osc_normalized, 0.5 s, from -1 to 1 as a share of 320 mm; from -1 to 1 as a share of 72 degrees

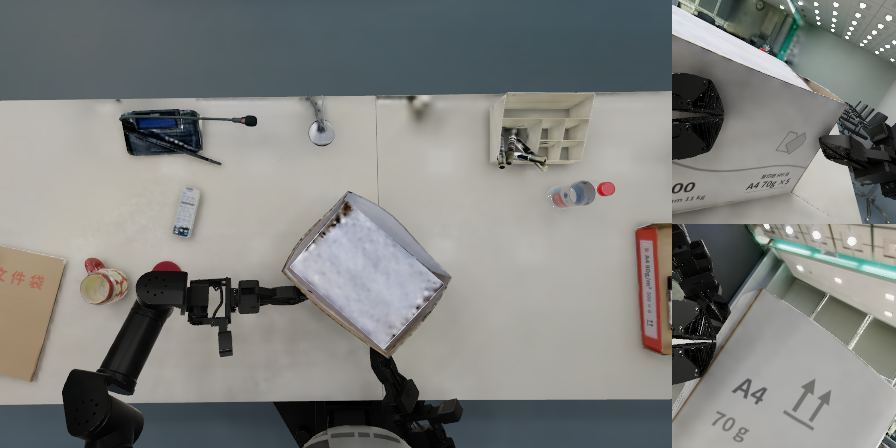R 202 -50 144, 87 48 8, 33 -46 -82, 0. L 332 110 156, 1 -98 -21, -48 17 -86, 0. Camera 474 30 1172, 3 1 -100, 0 -100 -1

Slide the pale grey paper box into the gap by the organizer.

[0.025, -0.034, -0.001, -0.008, -0.013, 0.016, 1.00, 0.015, -0.023, 0.000, -0.006, -0.005, 0.004, 1.00]
